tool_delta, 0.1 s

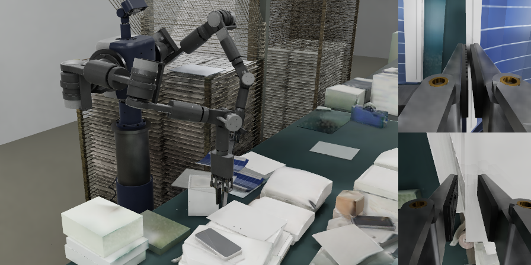R 83 793 1424, 0 100 0, 75 0 -66, 18. L 143 768 1832, -22 89 -41, -42 -46 -78, 3. Camera 951, 0 34 94, 100 0 0

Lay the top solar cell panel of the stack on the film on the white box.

R500500500500500500501 L498512505500501499497
